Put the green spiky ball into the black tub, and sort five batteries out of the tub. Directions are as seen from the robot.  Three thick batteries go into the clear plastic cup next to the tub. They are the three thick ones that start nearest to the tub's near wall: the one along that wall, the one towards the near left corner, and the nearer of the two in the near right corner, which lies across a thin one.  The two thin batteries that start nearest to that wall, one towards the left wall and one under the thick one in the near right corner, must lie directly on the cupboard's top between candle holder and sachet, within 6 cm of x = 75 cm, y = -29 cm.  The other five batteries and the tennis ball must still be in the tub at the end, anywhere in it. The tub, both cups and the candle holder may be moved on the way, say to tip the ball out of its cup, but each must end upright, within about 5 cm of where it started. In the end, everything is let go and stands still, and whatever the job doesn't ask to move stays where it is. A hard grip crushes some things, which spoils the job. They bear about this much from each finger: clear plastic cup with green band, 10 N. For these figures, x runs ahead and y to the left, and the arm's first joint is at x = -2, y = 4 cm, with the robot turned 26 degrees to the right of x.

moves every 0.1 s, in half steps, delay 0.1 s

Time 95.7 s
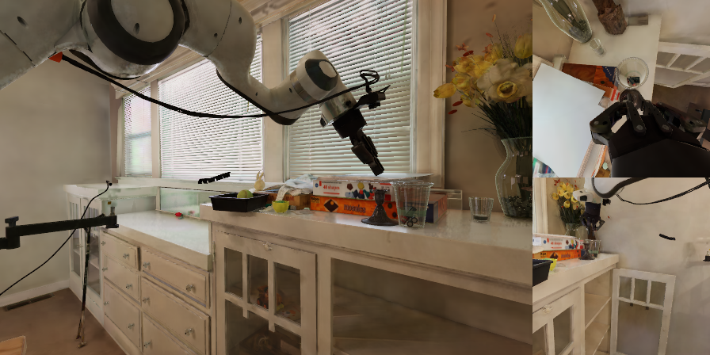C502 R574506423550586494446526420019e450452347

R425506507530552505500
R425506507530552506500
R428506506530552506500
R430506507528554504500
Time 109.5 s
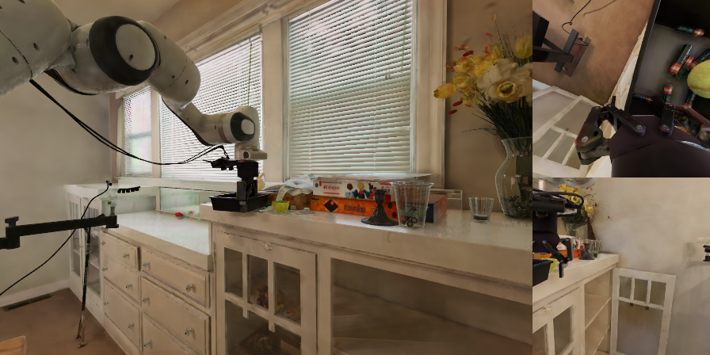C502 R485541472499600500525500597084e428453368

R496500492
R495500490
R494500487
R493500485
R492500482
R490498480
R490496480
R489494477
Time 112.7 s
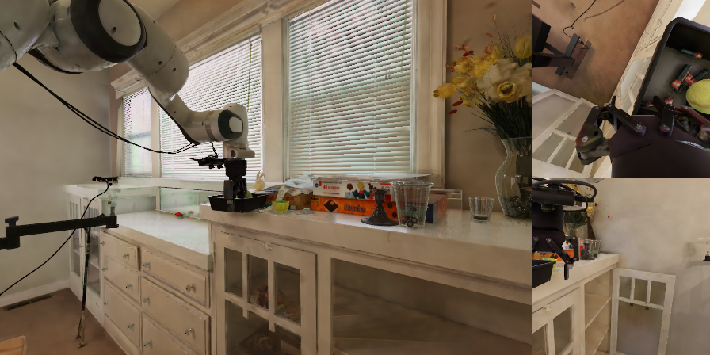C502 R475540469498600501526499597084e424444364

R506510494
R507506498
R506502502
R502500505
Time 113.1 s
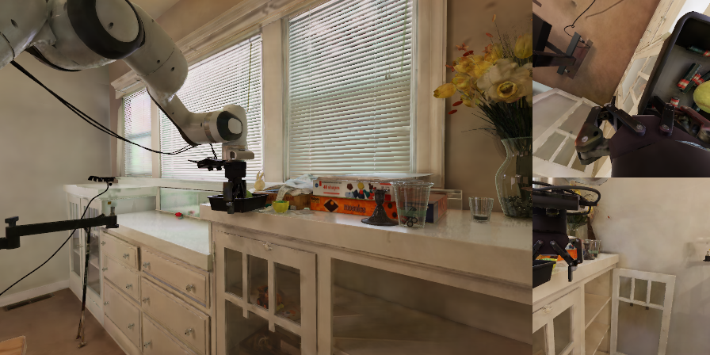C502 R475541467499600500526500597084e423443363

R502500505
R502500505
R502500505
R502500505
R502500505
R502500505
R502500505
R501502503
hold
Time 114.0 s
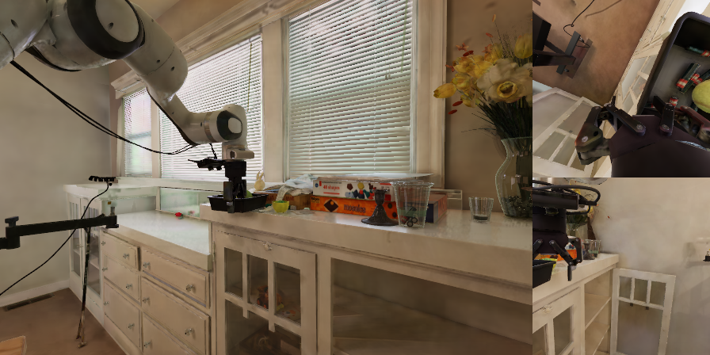C502 R475541468500600500525500597084e423443363

R499504502
R499504502
hold
hold
hold
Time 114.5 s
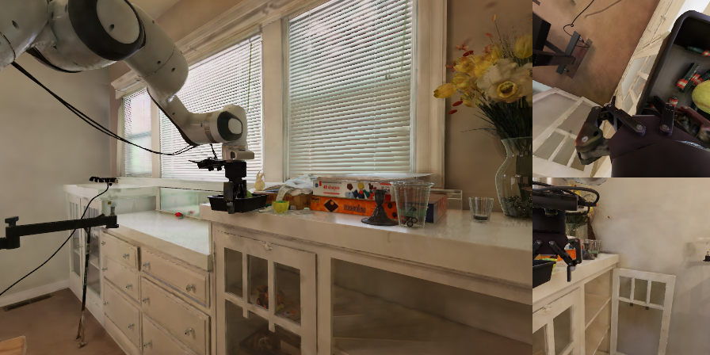C502 R475541468500600500525500597084e423444364

hold
hold
R503482503
R505466508
R505432510
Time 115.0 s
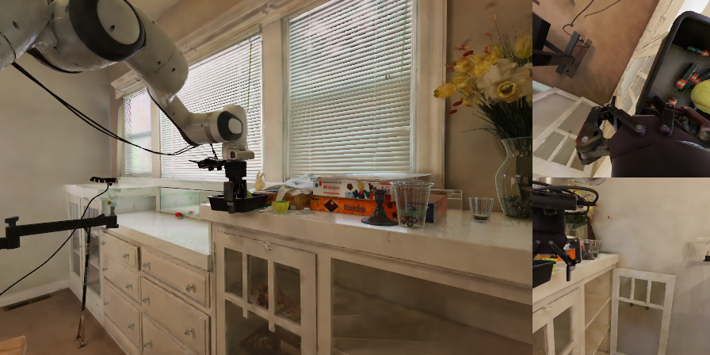C502 R476540469500600500525500597084e423444364

R505404510
R504408508499496502500
R502422505499492502500
R500452500497476501500
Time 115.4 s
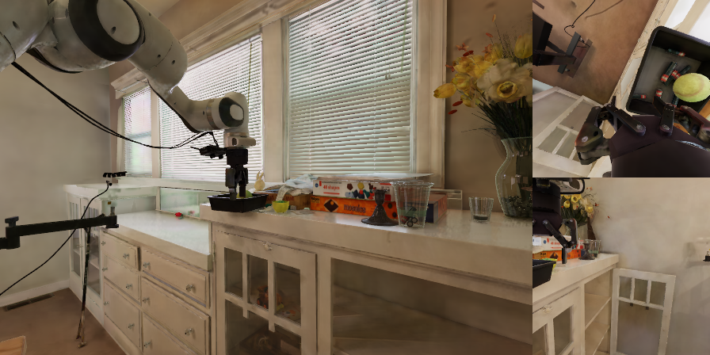C502 R477527471500600501526499597084e423444364

R498474499496462501500
R500488500496448499500
R499494502496442499500
R501496504496440501500
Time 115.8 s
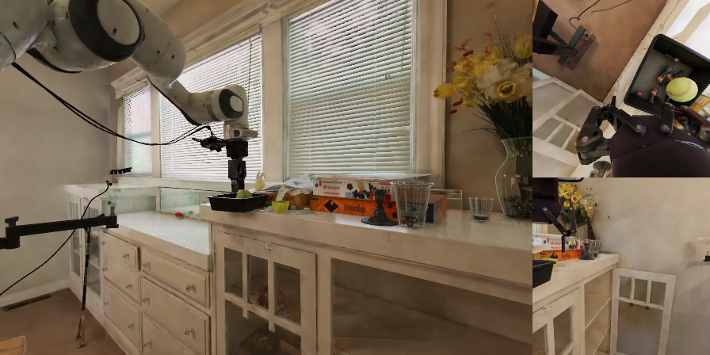C502 R477524471502600499507501600084e423444364

R503496503496438501500
R505496504496438501500
R507494505497436501500
R507494505497436501500
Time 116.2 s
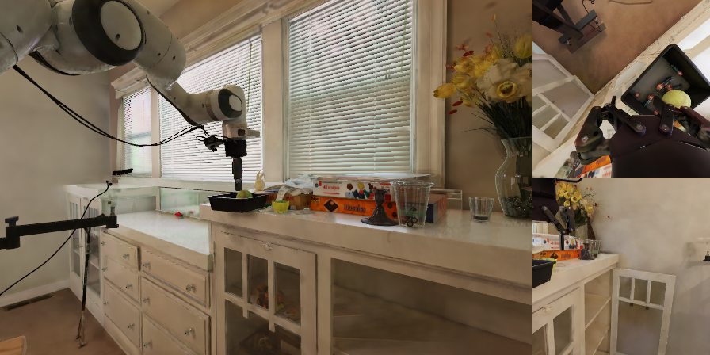C502 R477523472504600497479504598084e423445365

R507494505497436503500
R507494505495436502500
R507494505496436501500
R506494506497436501500
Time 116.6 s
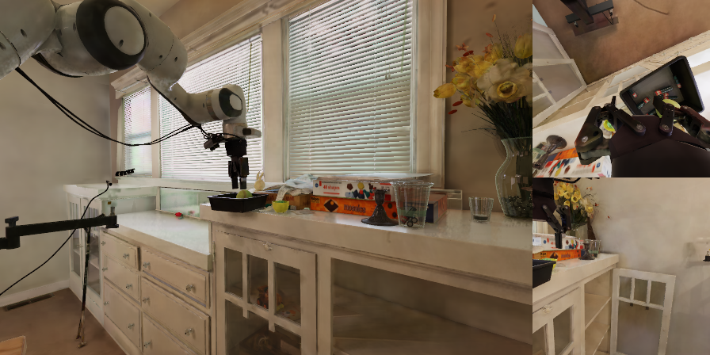C502 R478522473506600496451506587084e424446365

R504494506497438501500
R505494504497438501500
R507492505497436501500
R507494505497436501500
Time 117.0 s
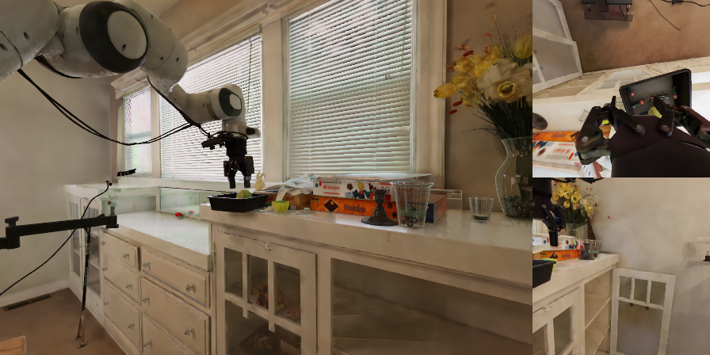C502 R478522474508600496429508570084e425447366

R506494506497436501500
R506494506497436501500
R505494508497436501500
R507496511497440501500
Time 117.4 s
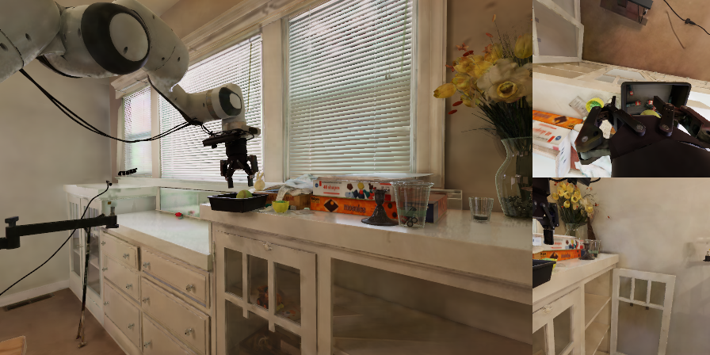C502 R479521474509600497414510549084e425447366

R509498512497444501500
R510506514499458502500
R510510514499470502500
R512512515499480502500
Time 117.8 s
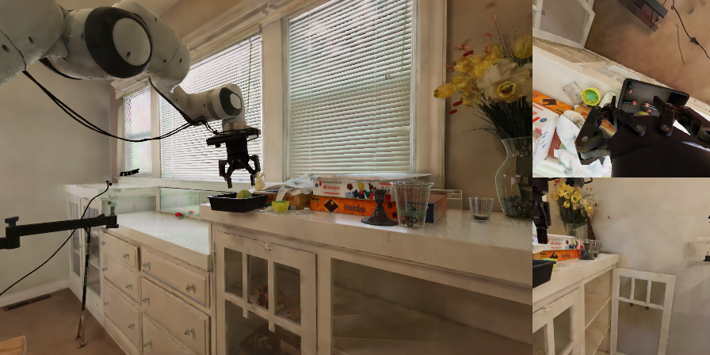C502 R480522475510599497405511528084e426449366

R511512517501486503500
R511512517501488503500
R509512516501488503500
R507506511501490503500
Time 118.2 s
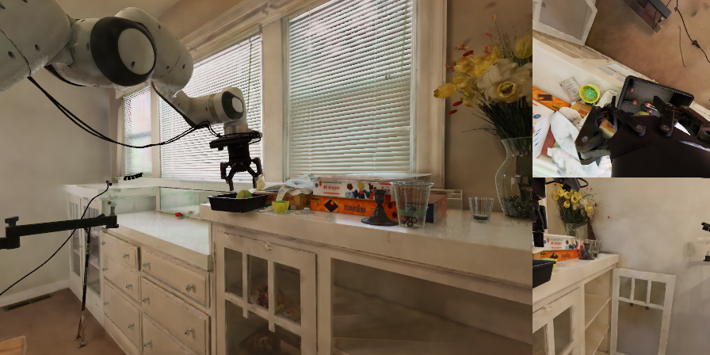C502 R481524477511599497404511525084e427451368

R504502508501490503500
R502498505499492502500
R501494504499492502500
R501494503499492502500
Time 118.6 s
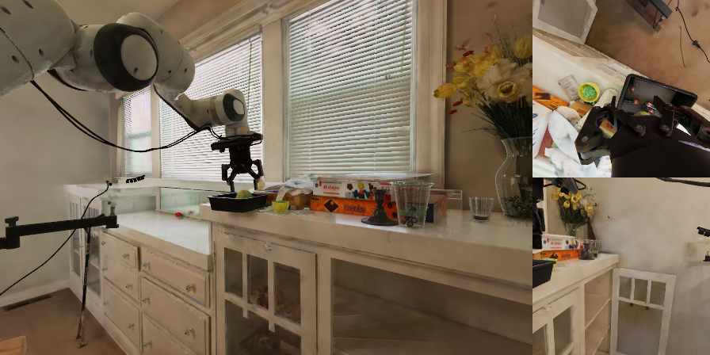C502 R482525478510599497404511524084e428453369

R499496504501492503500
R499498502502492501500
hold
hold
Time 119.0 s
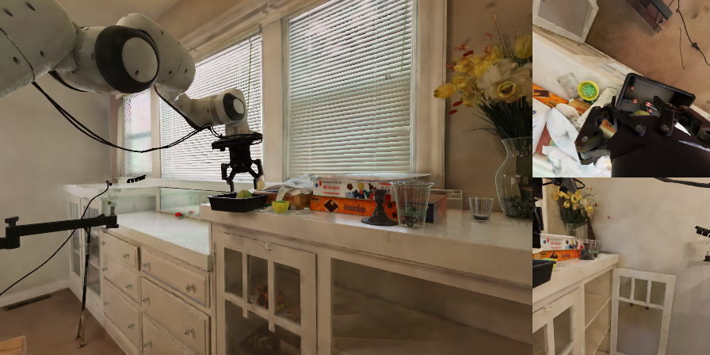C502 R482524478510599498403510521084e428453369

hold
hold
hold
hold
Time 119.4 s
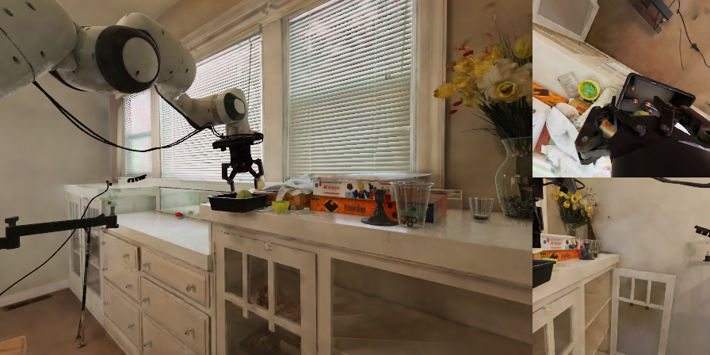C502 R482524478510599498403510520084e428453369

hold
hold
hold
R499496496
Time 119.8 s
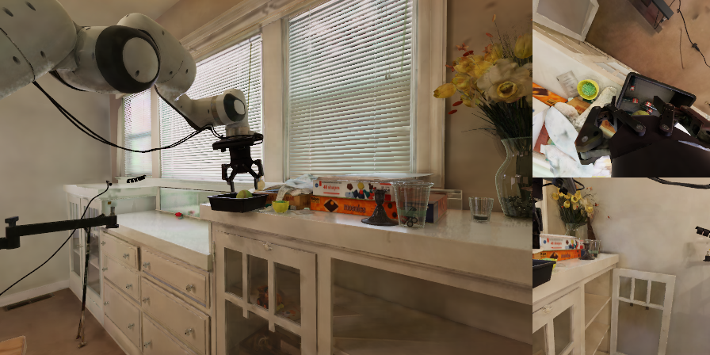C502 R482525479510599499403510520084e428453369

R499496496
R499494496
R499496496
R499496497
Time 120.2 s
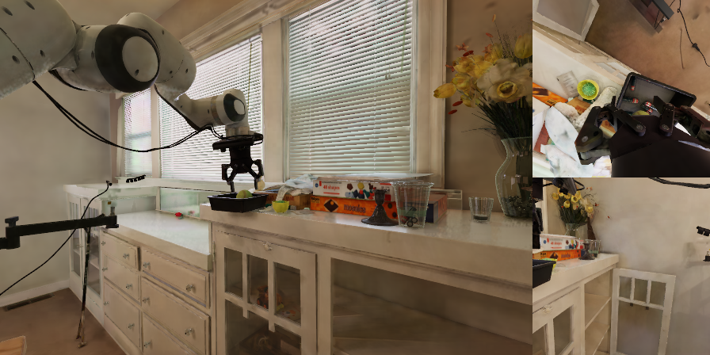C502 R482524479510599499403510520084e428453368

hold
hold
hold
hold
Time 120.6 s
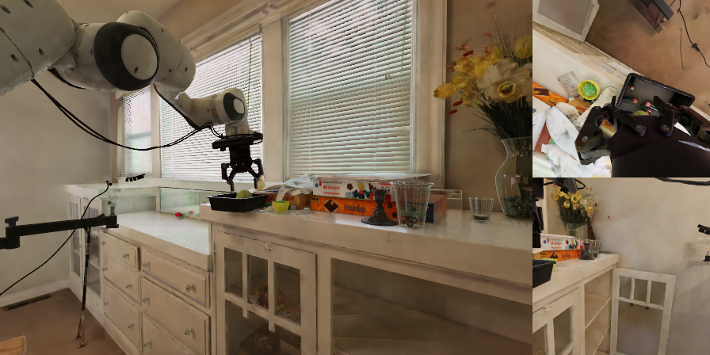C502 R482524478510599498403510520084e428452368

R503500503500506500460
R505500504502508501460
R505500504502508501460
R505500504502506501460
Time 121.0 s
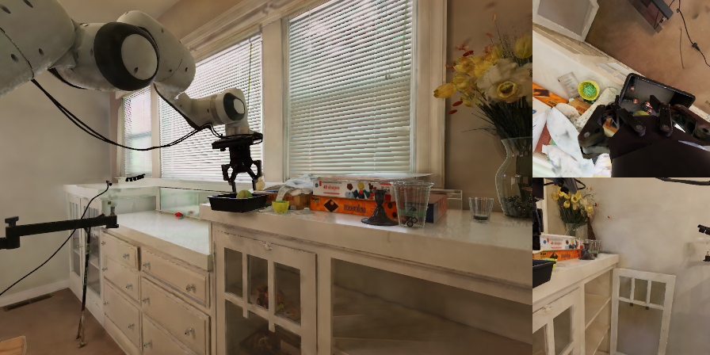C502 R482524478510599498403510521061e428452368

R502500505502506501460
R501500504500504500466
R500500506500504500476
R500500506500502500485
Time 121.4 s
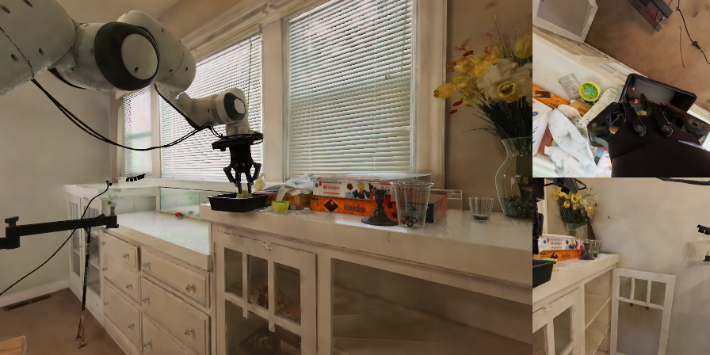C502 R482524478510599498403510523022e428453368

R499518504497502501495
R496538501495500502500
R496538501
R499544497495500502500
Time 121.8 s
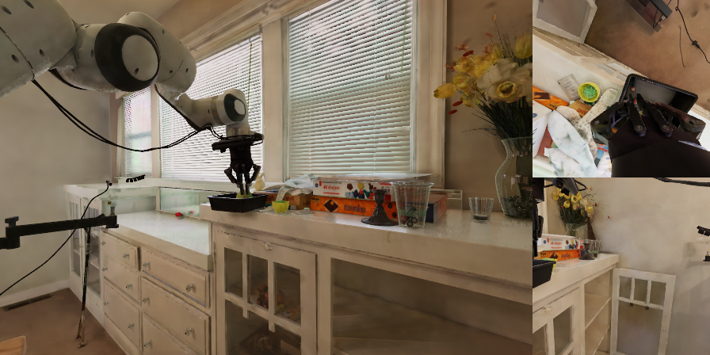C502 R482527478509600497403510524017e428453369

R501542496495500502500
R504536495
R501534496497500503500
R499530497
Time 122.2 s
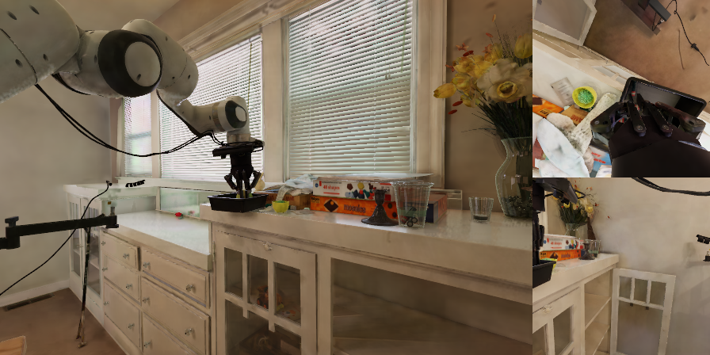C502 R482531477508600495403509523017e429455369

R499530497497500503500
R501524498
R501524498
R499524497
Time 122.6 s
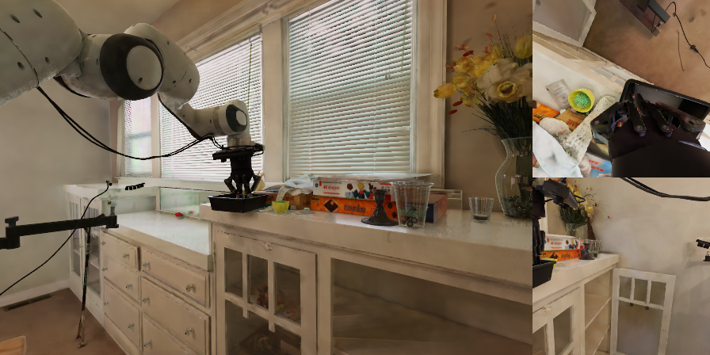C502 R482534476508600494403509523017e429456370

R500520500
R500520500497500501500e500510506
R498518499
R498516499
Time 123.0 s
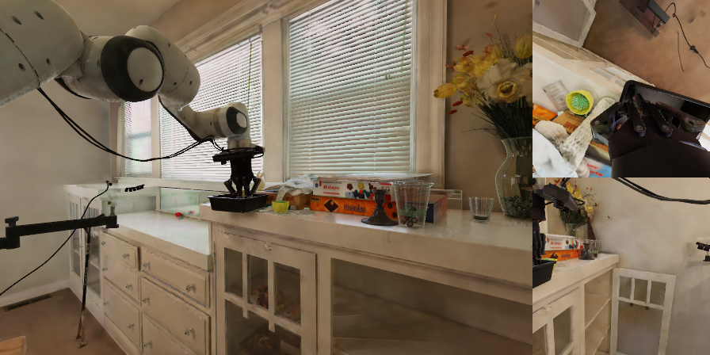C502 R482536476507600493403509523017e429457370

R500512500
R499508502
R499508502
R499508502
R499506502
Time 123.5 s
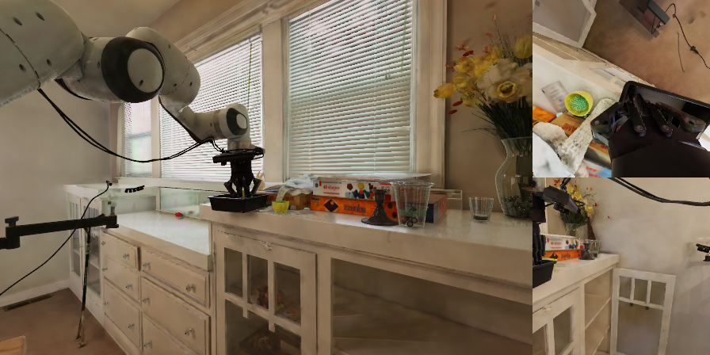C502 R482537476507599493403509523017e429457370

R499504502
hold
hold
R499498502501500503483
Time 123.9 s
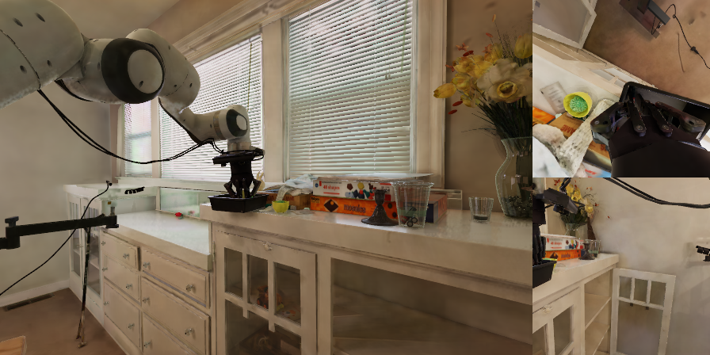C502 R482538476507599492403509524017e429458371

R499500502501500503483
R497500501499500502486
R498500499500498500492
R499500497500498500492
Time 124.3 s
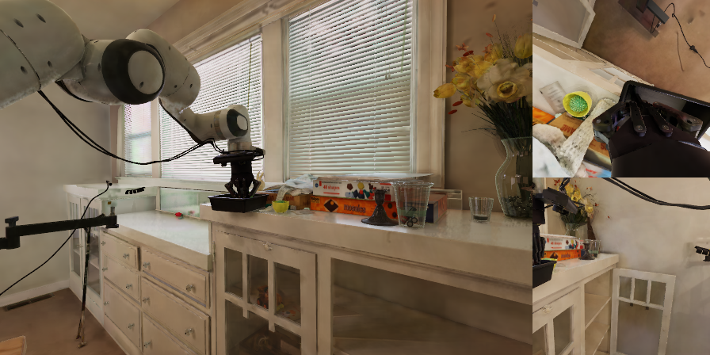C502 R482538476507600493403508524008e429458371

R499500497500498500492
hold
hold
hold
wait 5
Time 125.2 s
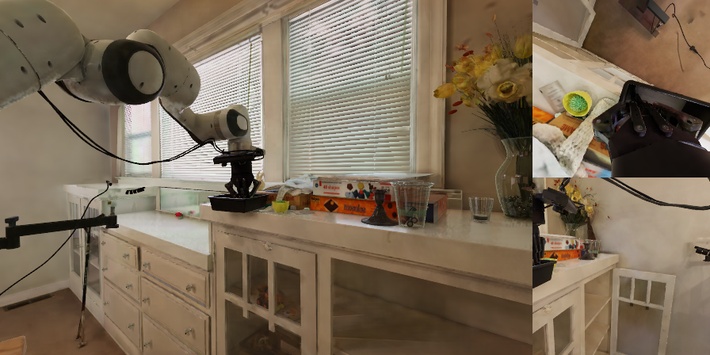C502 R482538476507600493403508523008e429458371

R499474508503500499492
R501450522508500496492
R504416536513500492492
R509390546519500490492
R527394531517502489492
R547410513513504488492
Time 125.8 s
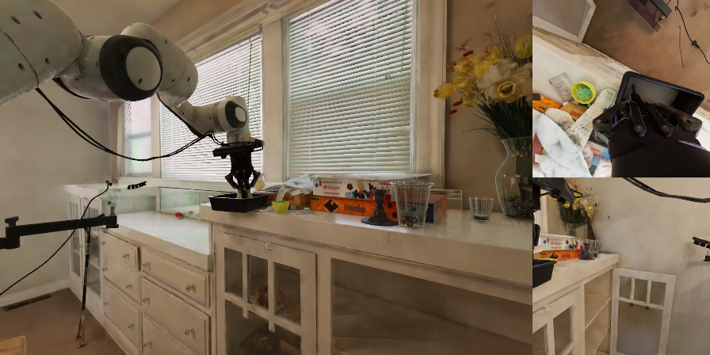C502 R482526481510599500403510523008e429456370

R569444486506506489492
R585472465502506488492
R596490452500504489492
R576496461500504489492
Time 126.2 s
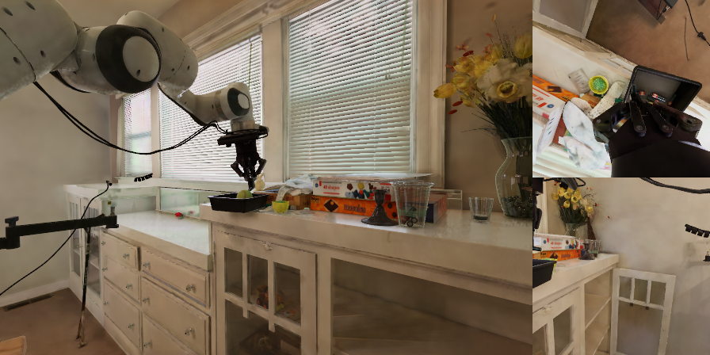C502 R490519480513599503404512526008e429454368

R571496456497502490492
R571494451496504488492
R579492446494504487492
R566490453496502488492
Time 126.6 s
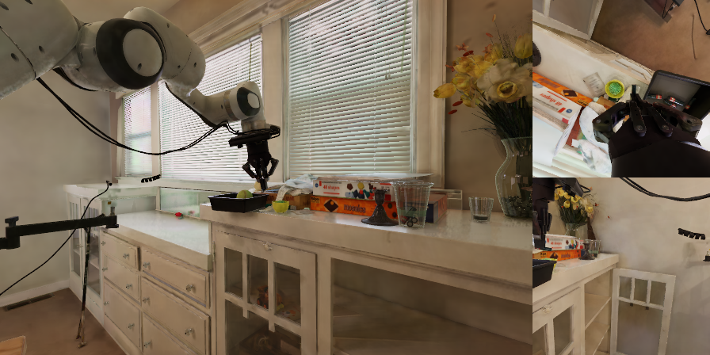C502 R502520473517599502405515528008e433453366

R569490450495502490492
R573492450496502488492
R582492444496504488492
R568492454498502489492
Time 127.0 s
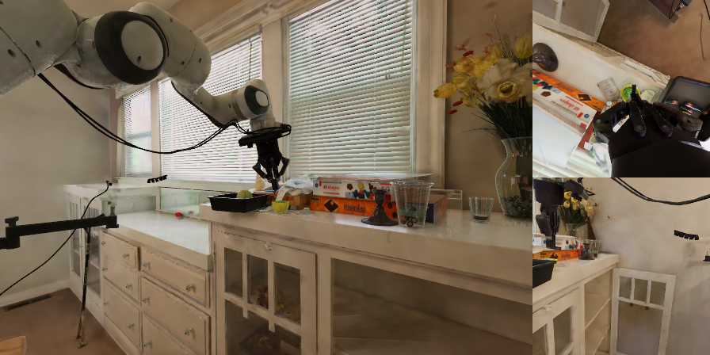C502 R512520466520598501406519529008e435452364

R569492450497502490492
R571492449495502490492
R582490444494504487492
R567490456496504488492
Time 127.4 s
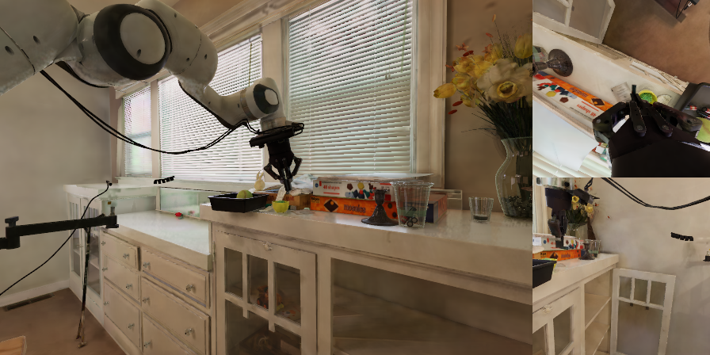C502 R522520459523597499407522531008e437452361

R569492455496504488492
R574494454496502488492
R582494449496502488492
R568496459497502490492
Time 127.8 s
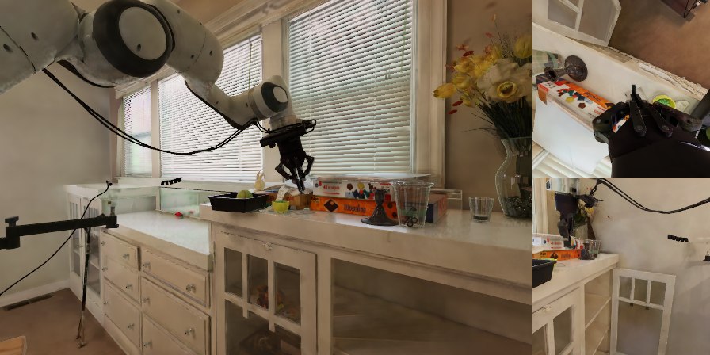C502 R530520454526597498409525532008e439452360

R572502458497502490492
R577508458495502490492
R586512455495504490492
R569512467495502490492
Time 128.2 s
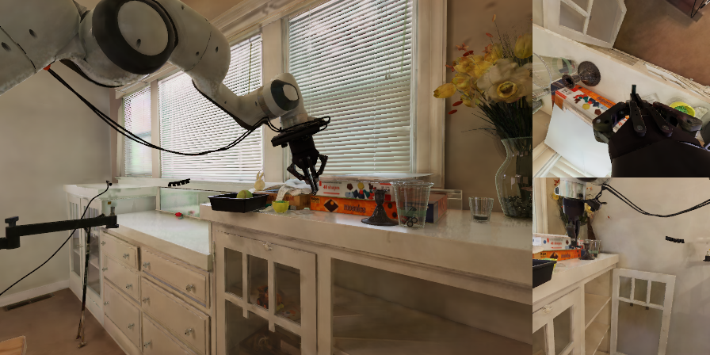C502 R541520445528596495410528534008e442453358

R566528475496502492492
R557542482496500494492
R557548484496500494492
R550542490496500494492
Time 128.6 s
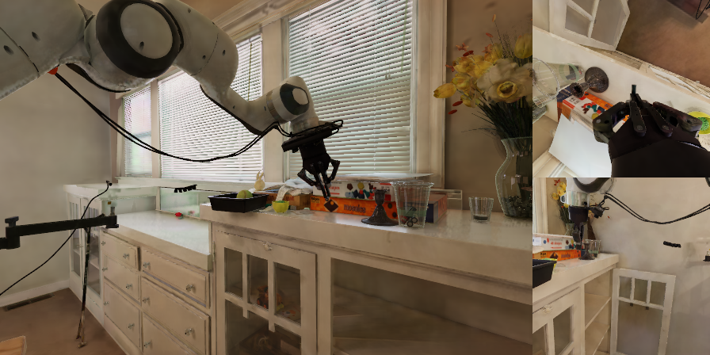C502 R547525441529596494411529534008e445455357

R542538496496500494492
R533532501498500495492
R528526504498500495492
R526522503498500495492
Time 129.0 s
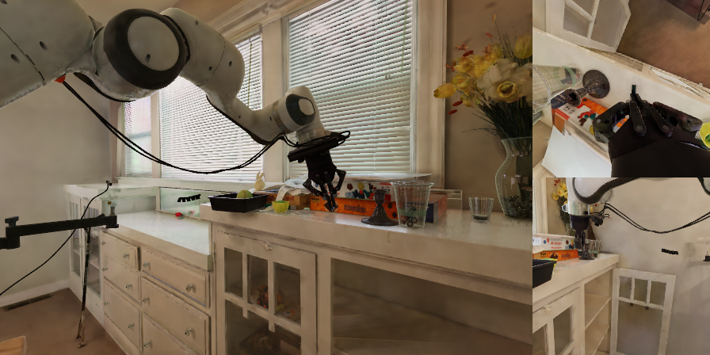C502 R550532439528596492410529534008e447459358

R526518503498500495492
R524510504498500493492
R524510504498500493492
R522510504498500493492
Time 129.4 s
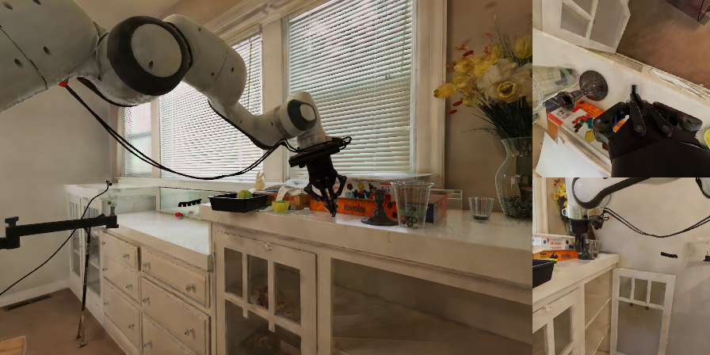C502 R550535439527596492410529534008e448461358

R522514504498500493492
R522514504500500494492
R520510503500500494492
R518506502500500494492
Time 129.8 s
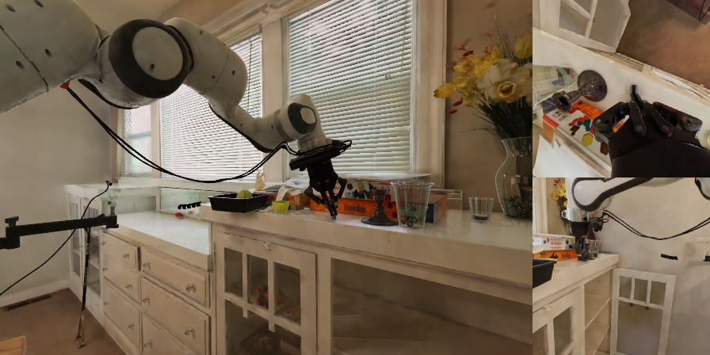C502 R551537439528596492410529533008e448462359

R519502500498500493492
R517500500498500495492
R517500500
R515500499
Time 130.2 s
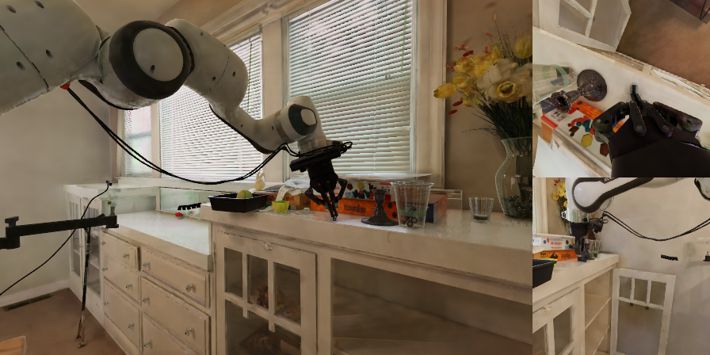C502 R551538439528596492410529533008e448462359

R515500501
R512500502
R509498503
R506498502
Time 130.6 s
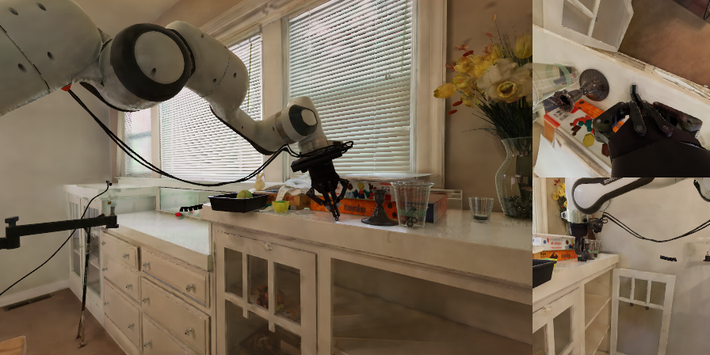C502 R552538439530595491411531532008e449463359

hold
hold
R496500499
R494500498
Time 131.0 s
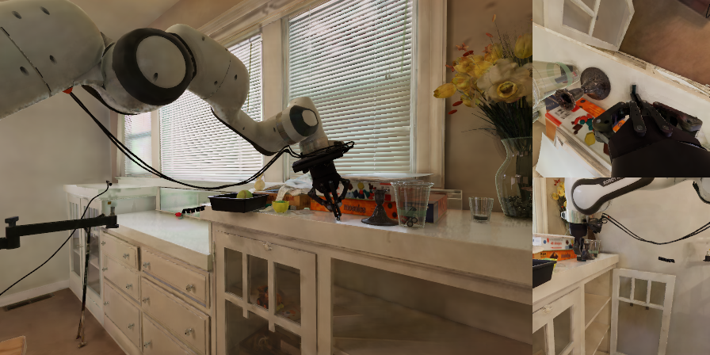C502 R554538440531595492411532533008e449464359

R494500498
R494500498
R494500498
R496500499
R496500499
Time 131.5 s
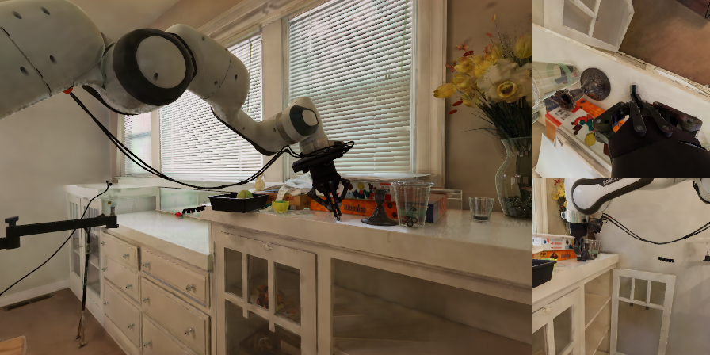C502 R553538439530595491411531533008e449464359

R496500499
R496500501
R496500501
R496500501
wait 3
R498498499500502500540
R498498499500500500540
R498498499500500500540
R501498498501500498540
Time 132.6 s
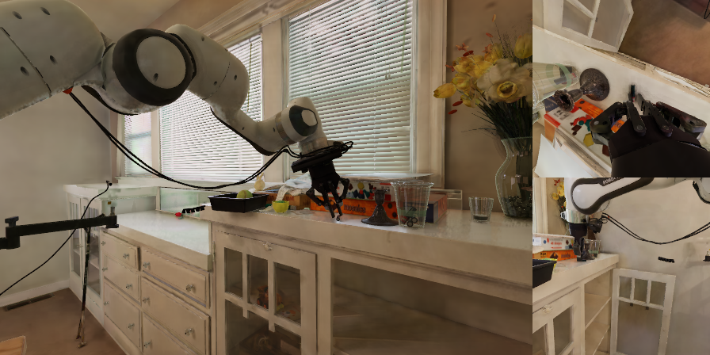C502 R553538439530595491411531533024e449464359

R501498498501500498534
R501498496501500498524
R501498496501500498515
R503498499501500498506
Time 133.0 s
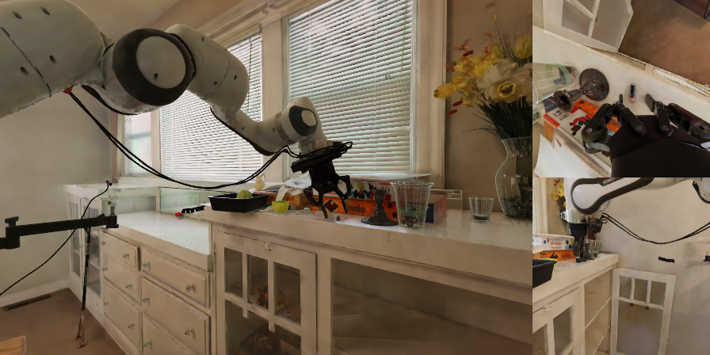C502 R552538439530595491411531534062e449464359

R504498499
R504498499
hold
hold
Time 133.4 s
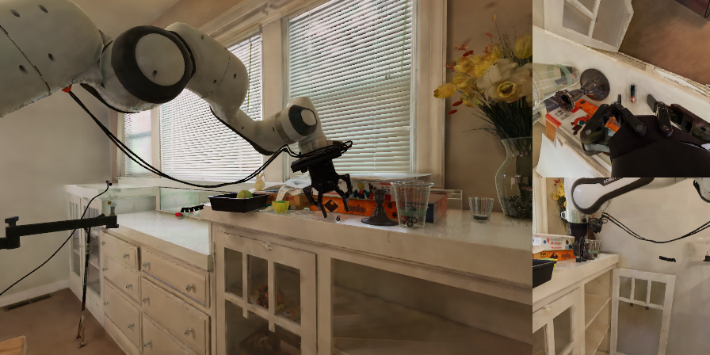C502 R553537439530595491411532534062e448464359

hold
hold
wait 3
R499472502
R501444503503500499500
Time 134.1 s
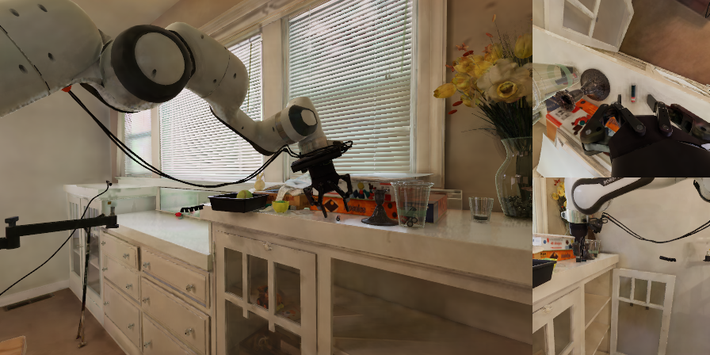C502 R553537439531595491411532534062e448462359

R490414509505494498500
R479392516505490498500
R452412527502478501500
R426438539498468506500
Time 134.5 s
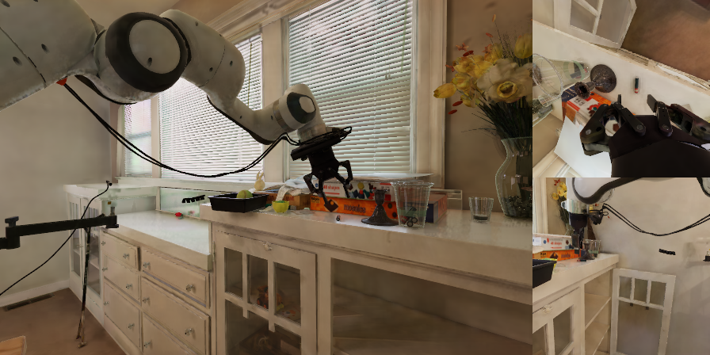C502 R553523442535594496412534533062e446458358

R424470534495468507500
R419492537495464509500
R418502539495462509500
R422506540495460507500
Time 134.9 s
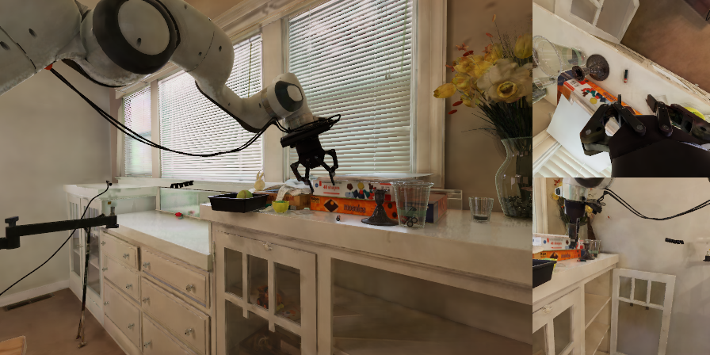C502 R542519448532595499407532519062e442452357

R420504546495458507500
R417502549495456507500
R420500546495458507500
R419498547495456507500
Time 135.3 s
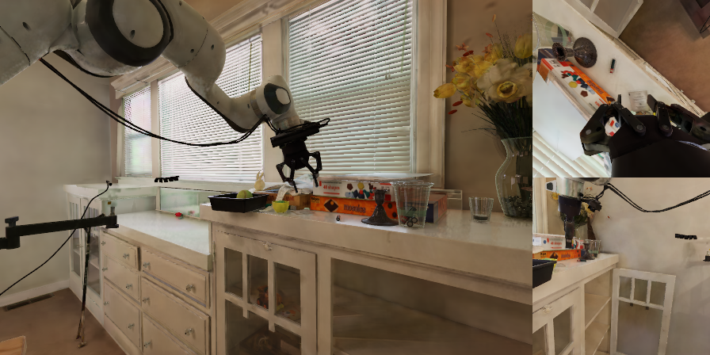C502 R530520456529596503404529501062e439448357

R418498549496456505500
R424498547498458506500
R421498548498458506500
R420498550497456508500
